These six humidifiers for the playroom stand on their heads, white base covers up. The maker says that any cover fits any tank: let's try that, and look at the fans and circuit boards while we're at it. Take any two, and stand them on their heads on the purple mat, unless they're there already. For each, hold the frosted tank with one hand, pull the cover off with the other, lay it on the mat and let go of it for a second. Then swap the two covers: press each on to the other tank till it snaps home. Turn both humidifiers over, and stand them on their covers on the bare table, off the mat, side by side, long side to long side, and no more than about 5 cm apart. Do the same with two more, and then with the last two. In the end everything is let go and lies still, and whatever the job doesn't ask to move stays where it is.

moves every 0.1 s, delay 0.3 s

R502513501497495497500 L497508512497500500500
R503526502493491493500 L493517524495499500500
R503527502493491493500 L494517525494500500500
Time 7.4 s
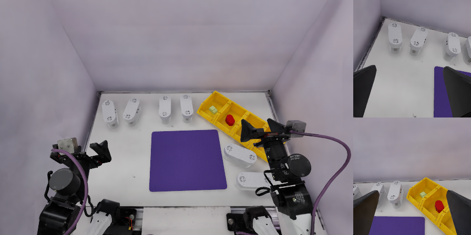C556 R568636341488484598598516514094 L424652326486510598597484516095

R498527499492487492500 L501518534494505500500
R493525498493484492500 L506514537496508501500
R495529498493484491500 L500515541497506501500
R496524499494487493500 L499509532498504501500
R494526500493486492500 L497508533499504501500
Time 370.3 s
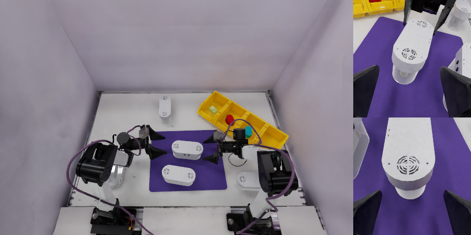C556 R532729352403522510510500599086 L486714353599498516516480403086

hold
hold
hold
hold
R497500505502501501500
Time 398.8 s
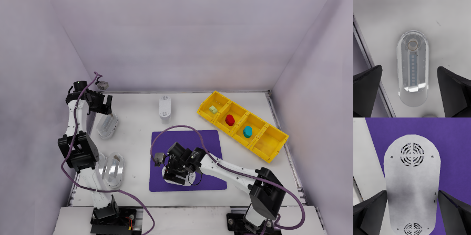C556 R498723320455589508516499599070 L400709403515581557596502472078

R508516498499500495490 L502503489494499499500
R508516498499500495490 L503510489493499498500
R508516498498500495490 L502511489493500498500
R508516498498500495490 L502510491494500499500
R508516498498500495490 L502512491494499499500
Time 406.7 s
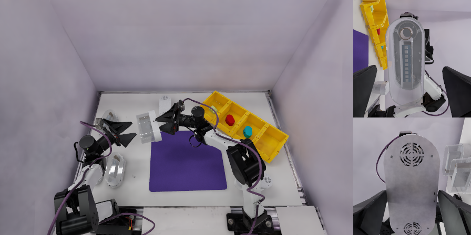C556 R476687368402503519502600497070 L449684361564501577500400502093

R500494500
R500496499
R500498499
R500498499
R500498499
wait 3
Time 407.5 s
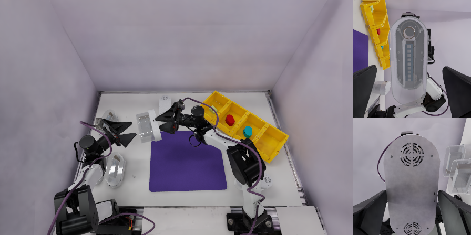C556 R476685368402502519501600498070 L449684361564501577500400502093

R500502500
R500502500
R500502500
hold
hold
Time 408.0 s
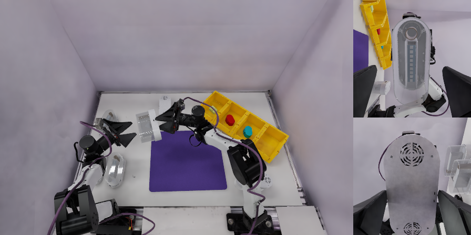C556 R476685368402502519501600498070 L449684361564501577500400502093

L504500500
L509499499
L513499499
L513498499501499500500
L514497502
L515498505
L518497508
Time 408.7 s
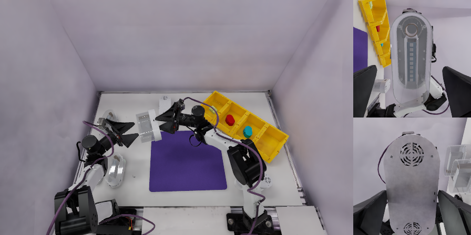C556 R476685368402502519502600498070 L452684361566501575500400502093

L518497509
L511497509500497501500
L508498510500496501500
L506498511501496501500
L508496511501497501500
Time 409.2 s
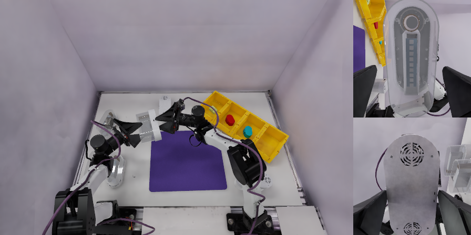C556 R476685368402502519502600498070 L461685361567501574500400502093

L506496510
L502494510502497501500
L499493509503497501483
L498493508503498501483
L497492507503498501460
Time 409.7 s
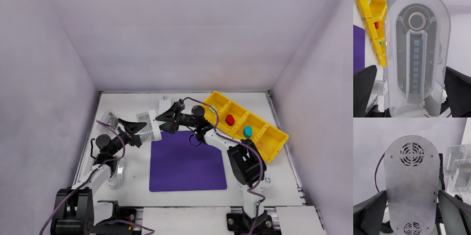C556 R476685368402502519502600498070 L464686362566503575500400504093

L496492506503499501460
L496494506502499501460
R500498500 L497497506501499501460
R500498500 L497497505501499501460
R500498500 L497497505501499501460
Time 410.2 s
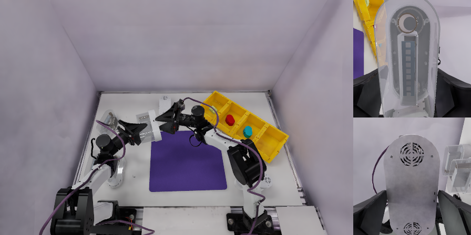C556 R476686368402503519503600498070 L464685362565501576500400502061

R500501500500500501525 L497496506
R500504500500500501525 L498497505
R500507500500500501524 L498497505
R500512499 L498493504
R499514498 L498492502
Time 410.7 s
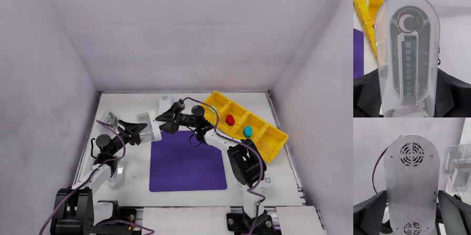C556 R476685368402502519502600499081 L464685362565502576500400503061

R499516498497499497500 L499495501
R499519497496499497500 L499497501
R498519497496499497500 L499497500
R499519497496499497500 L499498500
R499519497496499497500 L499498500
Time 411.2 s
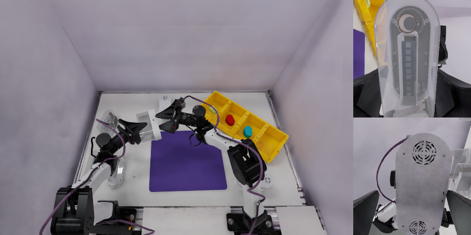C556 R476682369402498520499600502094 L464685363565502576501400502061

R498518497496499497500 L499498500
R498517498496499497500 L500497500
R498514499496499497500 L501495500
R499513500497499497500 L501495499
R499513500497499497500 L501495500
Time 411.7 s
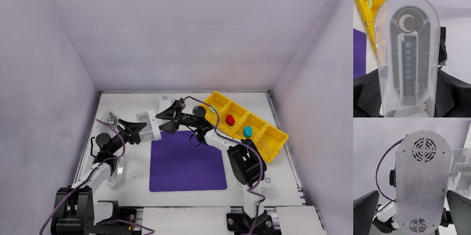C556 R476684368402499520499600501094 L464686364565503576501400503061

R499512501497500497500 L501495500
R499511501497500498500 L501495499
R499510501 L501495500
R500507501 L501496500
R500504501 L501496500
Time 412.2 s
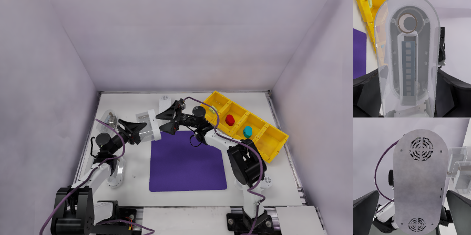C556 R476684368402500520500600500094 L464686364565503576502400503061

L501497500
R500498500
R500497500
R500497500
R500498500
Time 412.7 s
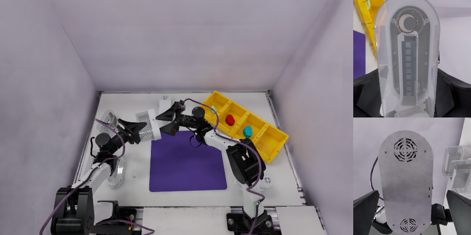C556 R476687368402502520501600497094 L464685364565502576501400501061

R500498500
R500498500
R500498500
R500494500
R500490500
R503490501
R507490502
R511490502
R515490503
R525490506 L488500497500501502490
R532490508 L477501495500501505490
R541491502505496496500 L472504497500503512490
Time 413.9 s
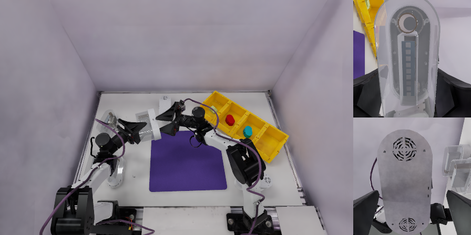C556 R477687368402502520501600497094 L464684364565502576501400501061

R547489496510491493500 L474507497500506519490
R538485490511491493500 L487507494500509518490
R536487480513488491500 L492514493499512520490
R534490472514485489500 L492522494497512522490
R527493474512487490500 L494522494496511518490
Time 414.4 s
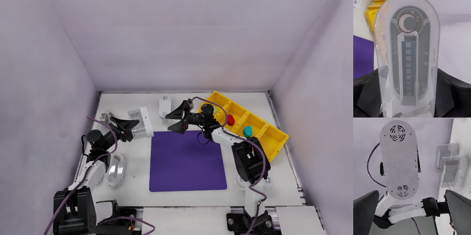C556 R491691372402507517507600500094 L453683367562508578513401500061

R530494475512487490500 L491526498495511520490
R531493476513488490500 L491531499494511522490
R533492474513486490500 L489533501493512525490
R534490472513486490500 L487532502494512527490
R535490470513486490500 L485533501494512528490
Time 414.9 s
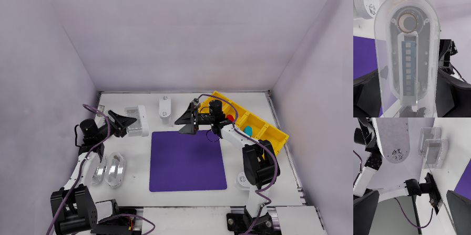C556 R500693366402517507518598512094 L449685370563520575534406497061

R535493467512485490500 L484535500494511529490
R539495462512484489500 L483536499494511529490
R542497460512483488500 L483535498493511528490
R544503459512483486500 L485532498493511528490
R546508459511483484500 L485530498493511527490
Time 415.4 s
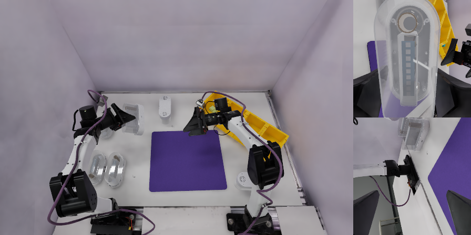C556 R512695360406533496529590533094 L443691378558544568565425493061

R536508466507487487500 L492525493494510520490
R536507467507487487500 L493524492494510520490
R538505468509486487500 L493524494493510520490
R532501473507489489500 L495520494494509517490
R536499470508488488500 L493521497494510518490
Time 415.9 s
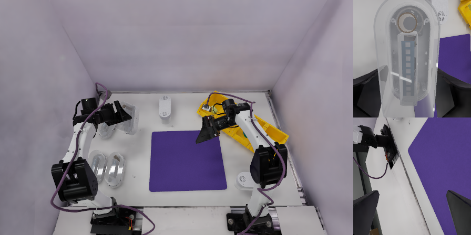C556 R525698350413547487534578552094 L436698383547560565584446490061

R538497467510487487500 L491523495494510520490
R532494469508489490500 L494520494494509517490
R535496466508489489500 L493521495494509519490
R538499465509488487500 L492523495494510520490
R532500468506490489500 L493520494494509517490
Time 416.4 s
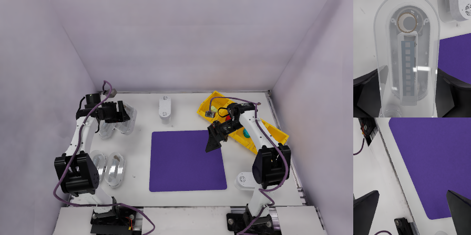C556 R536703344423561482536566566094 L431703386535571561593467485061

R535500467507489488500 L492524494494509519490
R537500467508488487500 L491527493494509521490
R533501469505490489500 L494523492494508518490
R535500468506490488500 L493533492495507512490
R536501468507489487500 L490541493495505507490
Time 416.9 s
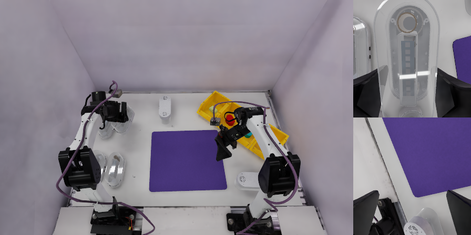C556 R547705337434573482534550580094 L427709389522578559597488479061

R532502469505490488500 L490541492495504504490
R535502469507489487500 L492544489494504502490
R538503470509488487500 L492540488494503501490
R532503473506490489500 L493531488495503501490
R534503473508489488500 L497527488495503500490
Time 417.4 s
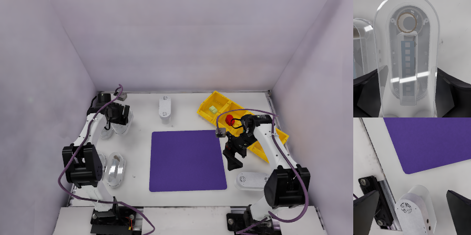C556 R559708329447583484529536589094 L425717391515581557597500475061

R536505473509488487500 L499526488495503500490
R531506474506490489500 L501526485494503500490
R532504475507490488500 L501528484494503500490
R529503478507490489500 L501528483493503499490
R529506476506491489500 L501527483493503499490
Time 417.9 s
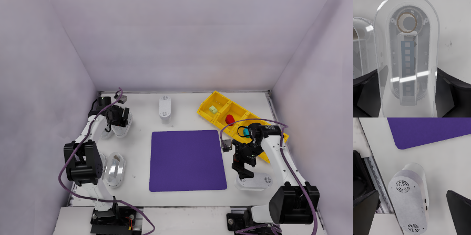C556 R571711321461592489520520596094 L423722392514580558597501475061

R523503480504493491500 L501524483493503499490
R519502483503494493500 L501522483494503500490
R516502484501494494500 L501520482493503500490
R515503483500495494500 L501519482493503499490
R513502483500496495500 L501518482493503499490
